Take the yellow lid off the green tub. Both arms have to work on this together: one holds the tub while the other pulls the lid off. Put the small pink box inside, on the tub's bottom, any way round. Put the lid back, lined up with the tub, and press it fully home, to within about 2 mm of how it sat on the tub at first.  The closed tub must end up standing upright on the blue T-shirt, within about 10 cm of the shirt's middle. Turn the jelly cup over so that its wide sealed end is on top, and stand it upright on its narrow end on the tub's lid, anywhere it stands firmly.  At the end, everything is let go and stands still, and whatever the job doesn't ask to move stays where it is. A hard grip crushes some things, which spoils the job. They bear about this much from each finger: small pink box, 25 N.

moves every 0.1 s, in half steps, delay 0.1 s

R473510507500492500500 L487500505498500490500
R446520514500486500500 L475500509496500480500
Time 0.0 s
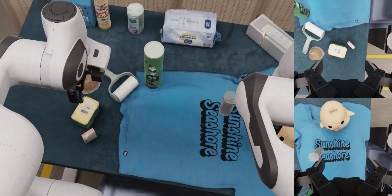C564 R578733352501600499482499402085e556648237 L451732377499600500482500402085e432648259

R419532522500478500500 L464500515495500472500
R426532520500482502500 L472500513495500474500
R423540521498480502500 L472502515495502472500
R421542521498480502500 L473502517492502471500
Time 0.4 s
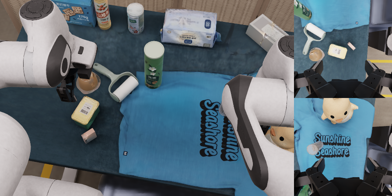C564 R570735355502600499490499400085e557648238 L446731378509600499483501402085e430648260

R411546525498478502500 L469502520492502467500
R428540520498482502500 L475502519491502473500
R424542520498482502500 L473502517491502473500
R423542521499480504500 L472502515489504472500
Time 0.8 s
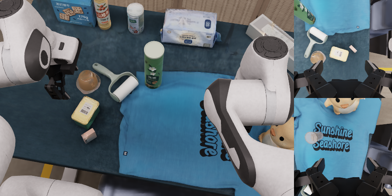C564 R559739357502600499500499400085e558646241 L441732380522598499483502401085e428647262

R411544523499478504500 L468500516488504468500
R426538518499482504500 L474500513489504474500
R423538521498480502500 L472498515489504472500
R419538523498480502500 L472498515488504470500
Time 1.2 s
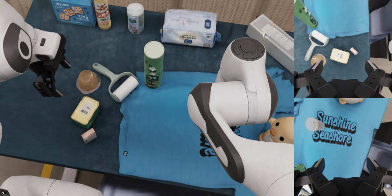C564 R549743360502600500509499400085e559644246 L436732382534594496483502401085e427646267

R408540528499476504500 L469498518489504465500
R425532524497482505500 L476498515491504473500
R421532525497480505500 L475498517491504473500
R418534528497480505500 L477498519490504471500
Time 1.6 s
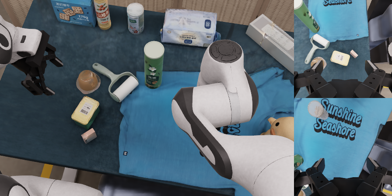C564 R539747362502600500519500402085e559643251 L431732383546588494484502401085e425644273

R404536532497476505500 L472496522489506465500
R421532525496480503500 L477498519491504473500
R417534526496480503500 L473500521491504473500
R414536529496478503500 L472498522490506471500
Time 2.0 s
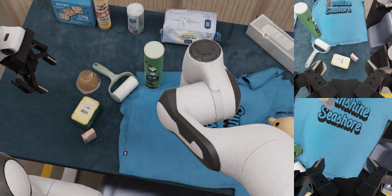C564 R527751365502600501529500404085e558641260 L426732385558581492484502401085e424643282

R404538530497476505500 L468496522490506467500
R423532525496480503500 L472498522491506475500
R420536527496480503500 L468502524491504475500
R418536530496478503500 L470500526490504471500
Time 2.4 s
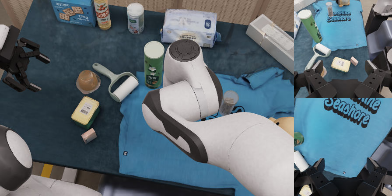C564 R517754367502600501537500407085e556640267 L422731386568573490484501401085e424642290

R408540532498474502500 L466498527492504467500
R426534526498478500500 L470502522493504475500
R424536527498478500500 L464504525493506475500
R420538529498478500500 L464504525491506473500
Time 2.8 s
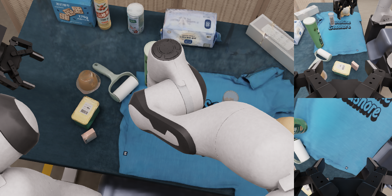C564 R505758370500600500547500412085e554641276 L418731388578562488484501401085e426642305

R409540534498474500500 L458502526492504469500
R426536528498480500500 L462506524494504477500
R420538529498478500500 L471508520495504485500
R418540532498478500500 L483506516497504493500
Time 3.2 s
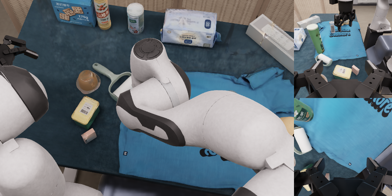C564 R496761373500600500555500416085e552642284 L414731390584553486483501401085e427644317

R407542534498476500500 L492500512497504494500
R422536527498480500500 L496494509
R418540528498480500500 L495494507
R414542530498478500500 L495498505
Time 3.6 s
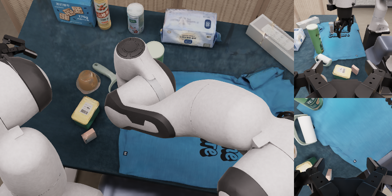C564 R485765376500600500564500423085e548644294 L413731391585551484482500402085e427646323

R406544532500476500500 L494502503
R422538527500482500500 L498504500
R418544528498482500500
R416546528498480500500
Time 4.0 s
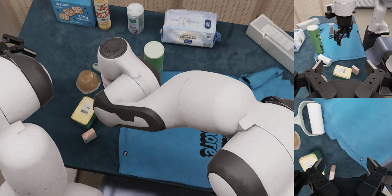C564 R475769379501600500571500430085e545648303 L412731392585550484481500402085e428647325

R406550532500478500500
R423542525498482500500
R419546525498482500500
R418550528498480500500
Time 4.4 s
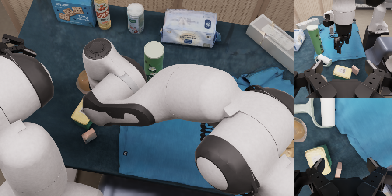C564 R465773381500600501577500436085e541653310 L412732392585550484481500402085e428647325

R414550530498476500500
R426544526498480500500
R433542523498482498500
R443538521498484498500
